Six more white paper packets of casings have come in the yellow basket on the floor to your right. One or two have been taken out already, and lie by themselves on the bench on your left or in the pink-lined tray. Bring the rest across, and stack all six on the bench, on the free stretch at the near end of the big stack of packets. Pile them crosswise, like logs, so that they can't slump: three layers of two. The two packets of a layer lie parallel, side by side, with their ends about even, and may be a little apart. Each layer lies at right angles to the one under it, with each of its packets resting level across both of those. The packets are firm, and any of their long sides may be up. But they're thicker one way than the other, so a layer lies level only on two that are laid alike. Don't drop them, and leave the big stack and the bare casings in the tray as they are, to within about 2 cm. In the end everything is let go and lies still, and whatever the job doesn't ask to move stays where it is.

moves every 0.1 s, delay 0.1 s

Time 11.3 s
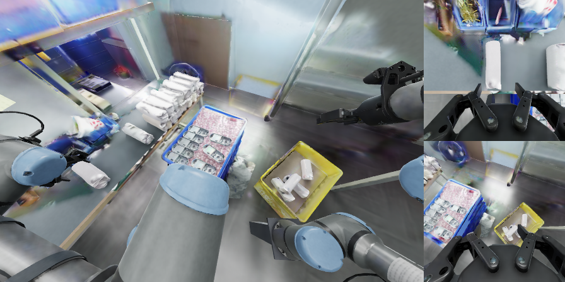C558 R603587321501588548600502495088 L353620288477597512547500588082

L499499494
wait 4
L496506502
L491512503
L482525507
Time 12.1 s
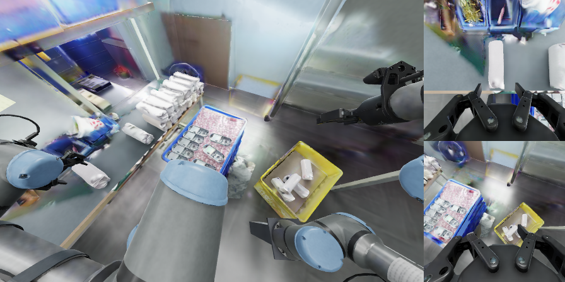C558 R603587321501588548600502495088 L351622287477597513547500588082

L477533509
L475542511
L477544510
L482545508
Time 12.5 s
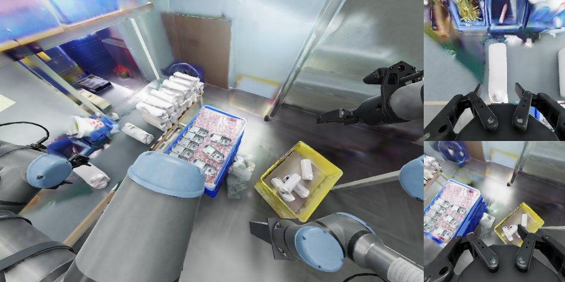C558 R603587321501588548600502495088 L343635290477597513547499588082

L486544507
L491537505
L493532504
L494523503
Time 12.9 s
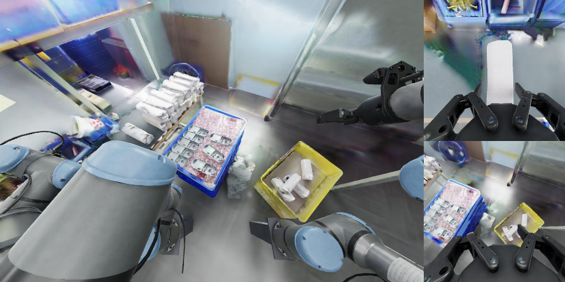C558 R603587321501588548600502495088 L339649292477597513547499588082

L495520502
L497510502499501500460
L499505500499501500460
L500500500500500501460
